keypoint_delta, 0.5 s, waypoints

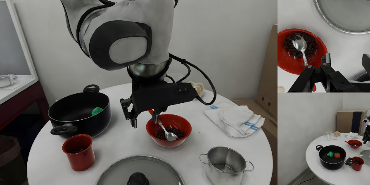R -4 306 429, -8 97 21, -96 -2 -29, 58. Camera 453, -3 44 90, 100 7 0

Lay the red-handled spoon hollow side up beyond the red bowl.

R527504567471496522490494499
